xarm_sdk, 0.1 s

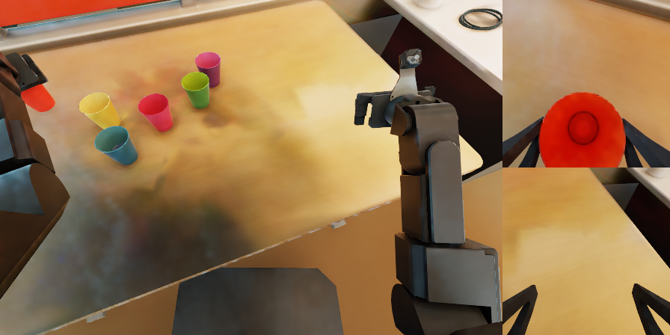R 604 -271 134, 84 -8 -54, -1 -99 14, 99. L 680 617 112, 54 45 -71, 64 -77 0, 76. Base. Camera 217 25 508, 49 0 -87, 1 -100 0
right.set_servo_cartesian([604.4, -270.6, 133.8, 165.4, -56.2, 11.6])
right.set_gripper_position(842)
left.set_servo_cartesian([679.8, 617.2, 112.3, 179.9, -45.0, 39.8])
left.set_gripper_position(643)
base.move(0.0, 0.0, 0.0)

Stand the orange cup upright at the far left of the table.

left.set_servo_cartesian([675.3, 629.3, 93.7, 180.7, -44.8, 39.6])
left.set_gripper_position(594)
